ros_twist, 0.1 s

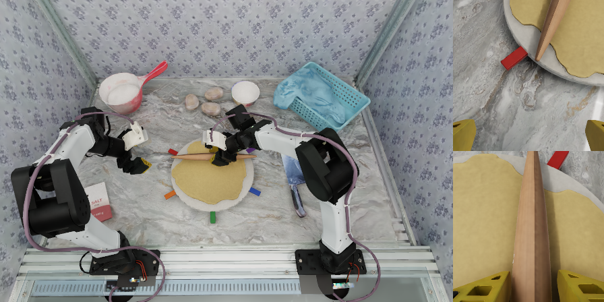R 339 50 55, 2 70 -71, 100 2 5, 33. L 317 270 101, 22 -59 -77, -93 -36 1, 80. Camera -113 -3 857, 50 0 -86, 0 -100 -1

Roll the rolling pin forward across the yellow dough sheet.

right_twist: {linear: {x: 0.081, y: 0.000, z: 0.001}, angular: {x: 0.00, y: 0.00, z: 0.00}}
right_gripper: {position: 0.033}
left_twist: {linear: {x: 0.000, y: 0.000, z: 0.000}, angular: {x: 0.00, y: 0.00, z: 0.00}}
left_gripper: {position: 0.080}
